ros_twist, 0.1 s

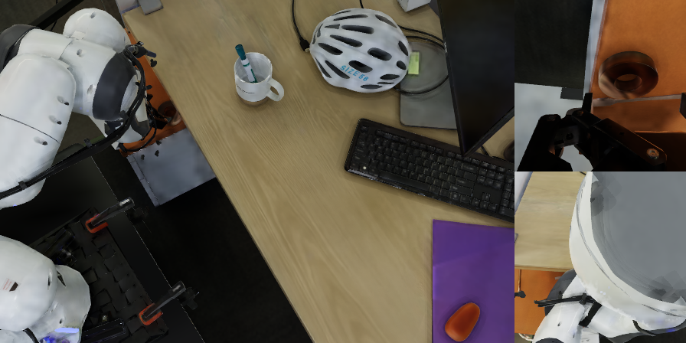R 419 419 -159, 53 2 -85, -6 100 -1, 88. Camera 235 -329 1167, 21 30 -93, 82 -57 0

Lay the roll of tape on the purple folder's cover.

twist: {linear: {x: 0.052, y: -0.001, z: -0.049}, angular: {x: -0.02, y: -0.13, z: -0.30}}
gripper: {position: 0.088}
